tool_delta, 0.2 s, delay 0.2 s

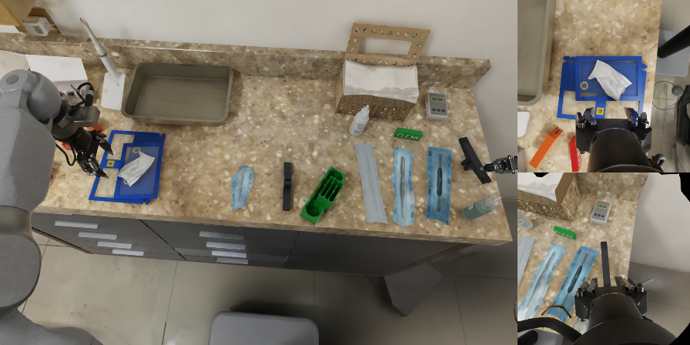R 610 738 371, -6 94 34, 98 -1 19, 40. L -418 781 399, 9 100 0, 3 0 -100, 72. Camera 821, 0 90 43, 100 0 0

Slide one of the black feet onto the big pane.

R497501527501500500499 L499502510500500500499
